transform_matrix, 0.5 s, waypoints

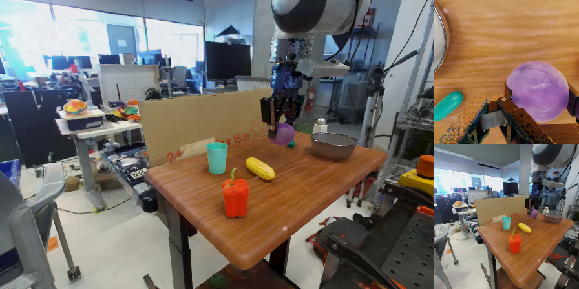R 582 -5 77, 2 1 -100, 0 100 1, 57. Camera 243 435 238, 77 -55 -34, -58 -81 0
matrix: -1.000 0.001 0.021 0.582 0.001 1.000 0.008 -0.005 -0.021 0.008 -1.000 0.077; gripper: 0.057

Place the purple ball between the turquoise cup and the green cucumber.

matrix: -1.000 0.001 -0.007 0.629 0.001 1.000 -0.003 -0.009 0.007 -0.003 -1.000 0.029; gripper: 0.017
